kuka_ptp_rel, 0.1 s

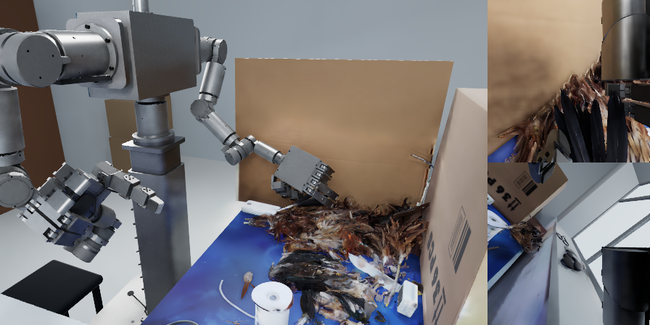R joints 86 -87 27 43 -91 -143 -1, 252 -448 357, 94 -1 -34, 0 100 -1, 162, tips -100 4 163, -213 -171 120, -193 -198 119, -52 -80 42, -35 -101 41. L joints -85 -117 -95 58 -121 -25 34, 497 217 141, 24 71 -67, 94 1 34, 77, tips -106 37 153, -147 131 144, -121 147 146, -47 84 40, -29 104 41. Camera 630 -863 650, -32 88 -34, 94 34 0

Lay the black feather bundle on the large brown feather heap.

L: PTP_REL {A1 -0.05, A2 0.05, A3 -0.12, A4 -0.14, A5 -0.10, A6 -0.09, A7 0.08}
L: GRIP(70.3)
